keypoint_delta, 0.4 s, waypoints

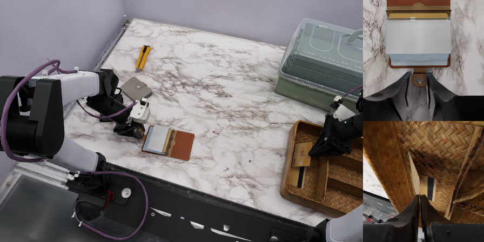R 391 652 289, -36 93 12, 86 38 -35, 1. L -138 675 368, 72 67 -18, -23 0 -97, 20. Camera 714, -1 85 52, 100 1 0

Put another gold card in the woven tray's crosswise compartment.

R501499502467486514535516487 L500500500502500508498500492
